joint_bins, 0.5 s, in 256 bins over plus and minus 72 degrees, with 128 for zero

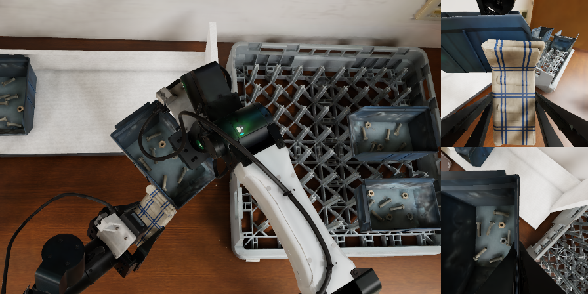R joints 27 117 120 -71 -8 -11, 412 -13 237, 27 30 -91, 64 -76 -6, 3. L joints -22 60 23 13 23 10, 275 59 184, 61 -70 -37, -75 -66 1, 61. Camera 150 9 953, 32 -11 -94, -4 -99 10

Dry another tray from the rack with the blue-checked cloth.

128 128 128 128 128 128 0 152 148 142 127 150 141 127
